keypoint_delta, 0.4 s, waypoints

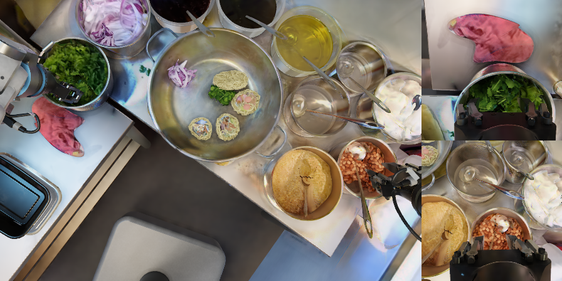R 437 766 11, 0 95 30, 93 -11 34, 38. L -270 863 209, 11 98 17, -84 -1 55, 67. Camera 949, 8 99 9, 100 -8 0

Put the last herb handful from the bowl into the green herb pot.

R500500500496500498504499501 L545453487497500504506500501
